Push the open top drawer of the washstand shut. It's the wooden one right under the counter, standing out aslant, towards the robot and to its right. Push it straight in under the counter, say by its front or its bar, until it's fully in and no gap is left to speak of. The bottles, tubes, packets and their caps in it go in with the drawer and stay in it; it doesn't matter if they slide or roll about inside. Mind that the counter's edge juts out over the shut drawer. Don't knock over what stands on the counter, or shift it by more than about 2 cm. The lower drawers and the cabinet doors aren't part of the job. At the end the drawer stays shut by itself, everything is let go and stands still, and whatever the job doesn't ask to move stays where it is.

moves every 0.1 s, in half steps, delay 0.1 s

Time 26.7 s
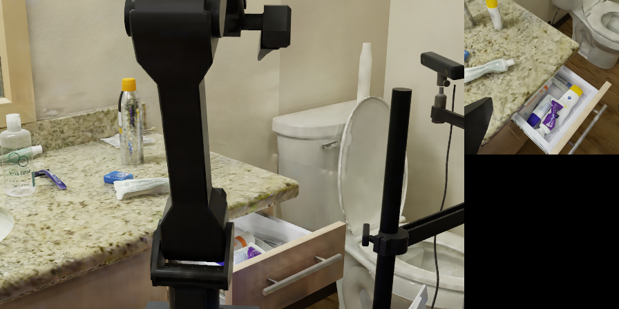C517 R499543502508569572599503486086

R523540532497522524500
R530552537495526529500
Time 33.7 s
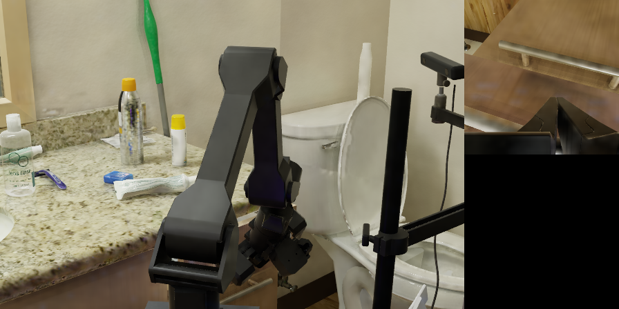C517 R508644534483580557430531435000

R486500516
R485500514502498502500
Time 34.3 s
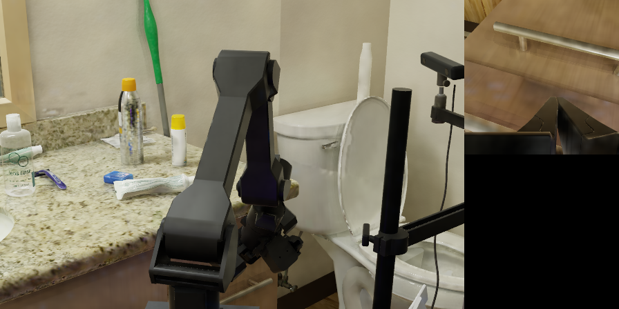C517 R504644538481579559431531435000

R495500507
R495504507
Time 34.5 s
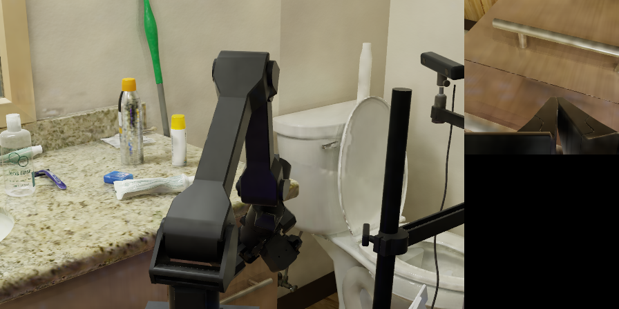C517 R504644538480579559431531435000

R493502507500500502500
R492502505
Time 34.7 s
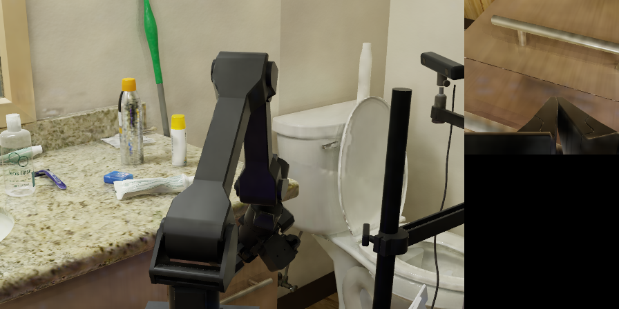C517 R503644539480579559431531435000

R495500507
R495502507
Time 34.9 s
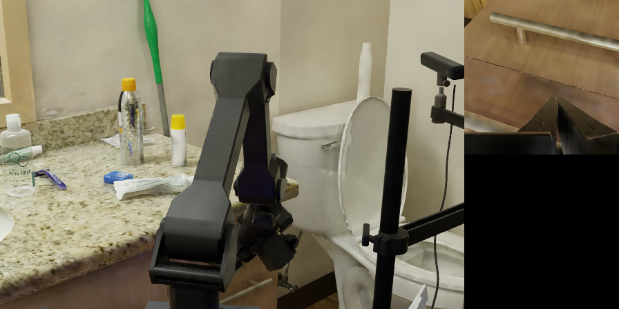C517 R502644540480578559431531435000

R493502507502500502500
R492502505
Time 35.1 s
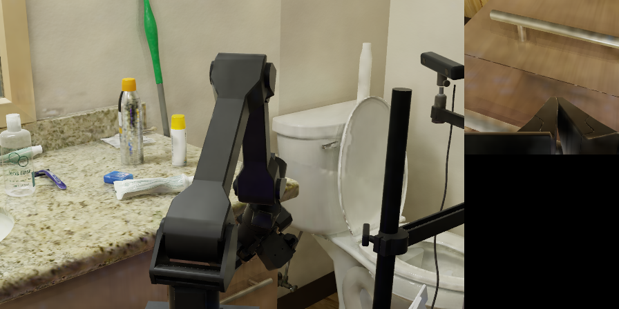C517 R502644541479578559431531435000

R492502505
R493500507
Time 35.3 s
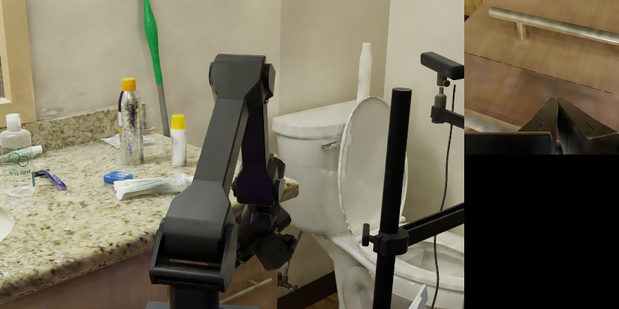C517 R501644541479578560430531435000

R490502505
R496502502
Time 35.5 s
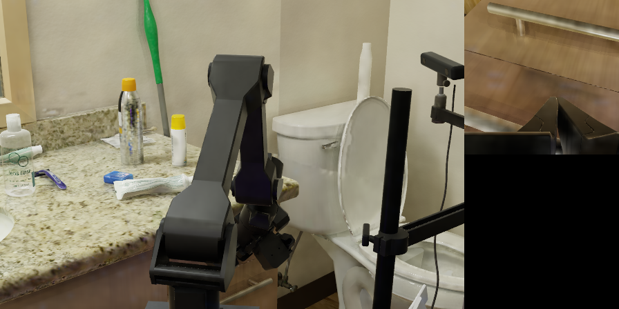C517 R500644542479578559431531435000

hold
hold
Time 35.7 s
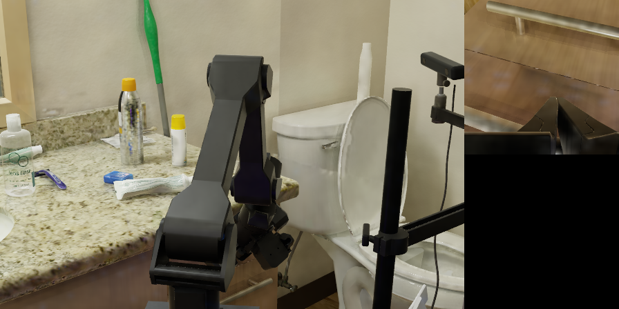C517 R500645542479578559430531435000

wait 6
R507492491500500500540
R514482484500500498540
R530458465496500496540
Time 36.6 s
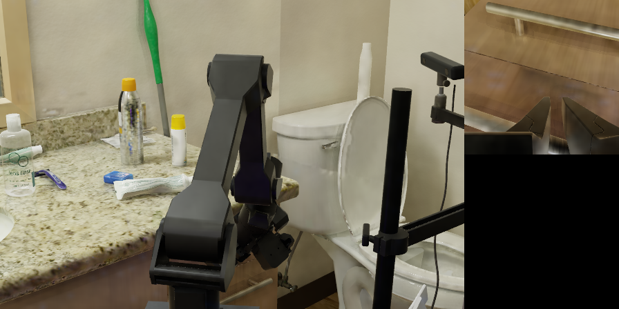C517 R501643540479578559430531435029

R547434449493502495540
R558422440493504493539
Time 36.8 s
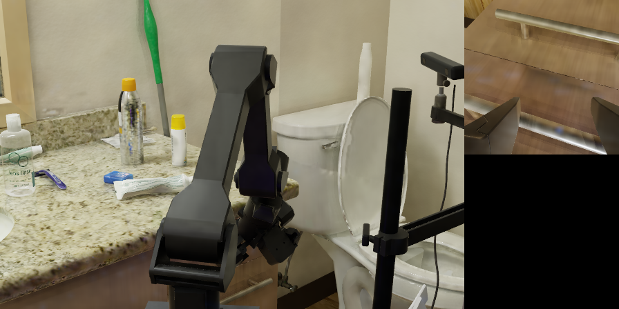C517 R506637536481580557430530435058

R558422438493504493528
R530452465496502496506
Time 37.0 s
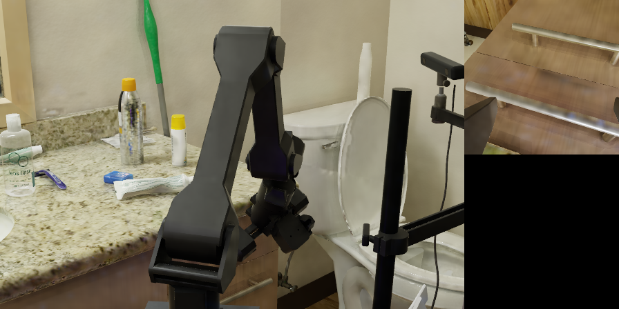C517 R512629530484581556430531435088

R511484489
R496502500
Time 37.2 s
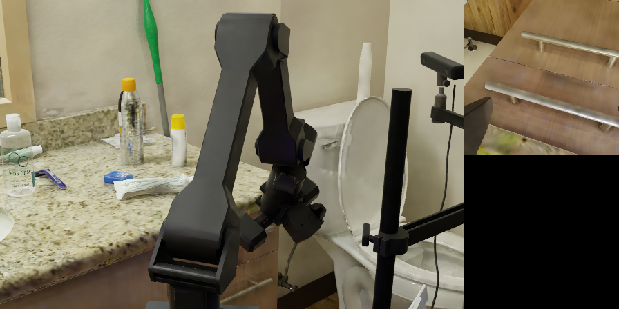C517 R513627529484582555430531435085

hold
hold
